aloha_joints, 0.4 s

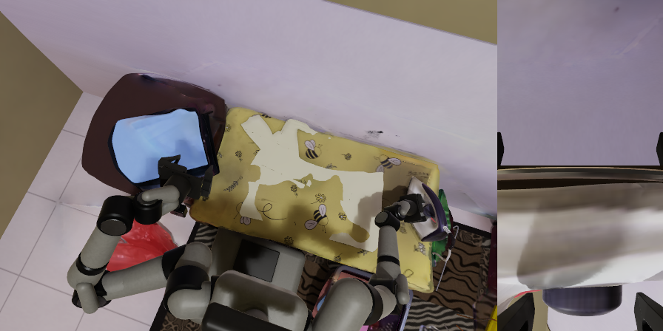R joints -11 39 -19 -69 -110 12 -60, 485 -543 67, 27 -84 -48, 94 33 -6, 58. L joints 52 70 127 -142 5 -68 -68, 275 264 465, 78 4 -62, -3 100 2, 89. Camera 119 58 1181, 27 9 -96, 33 -94 0
[0.907, 1.228, 2.214, -2.484, 0.079, -1.191, -1.189, 0.99, -0.195, 0.685, -0.333, -1.202, -1.917, 0.213, -1.055, 0.64]

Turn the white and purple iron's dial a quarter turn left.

[0.907, 1.228, 2.214, -2.484, 0.079, -1.191, -1.189, 0.99, -0.256, 0.584, -0.288, -1.056, -1.969, 0.227, -1.049, 0.64]
